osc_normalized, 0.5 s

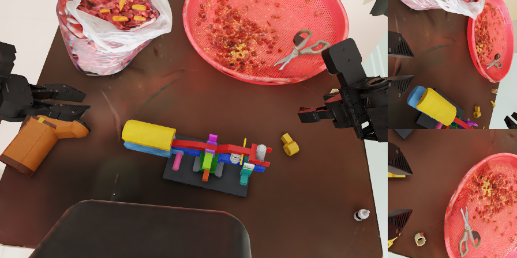R 480 -292 175, 49 14 -86, 50 -86 14, 58. L 438 249 179, 37 -65 -67, -87 -50 0, 30. Camera 73 -45 819, 45 4 -89, 9 -100 0

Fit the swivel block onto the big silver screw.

[0.185, -0.234, -0.129, 0.176, -0.248, -0.155, -0.08, 0.000, 0.000, 0.000, 0.000, 0.000, 0.000, 0.43]
